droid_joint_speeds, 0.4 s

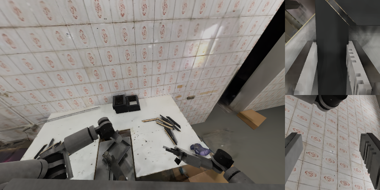R joints 100 -89 71 63 121 -69 -61, 303 -117 215, 20 94 28, -58 -12 81, 38. L joints -113 -93 147 -74 -15 85 -23, 435 235 20, 8 -4 -100, -52 -85 -1, 19. Torso joints 127. Base. Camera 78 -2 793, 77 3 -64, 2 -100 -2

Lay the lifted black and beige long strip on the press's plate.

[0.00, 0.00, 0.00, 0.00, 0.00, 0.00, 0.00, 0.52, 0.02, -0.02, 0.02, 0.00, 0.03, 0.00, -0.02, 1.00, 0.000, 0.000, 0.000, 0.000]
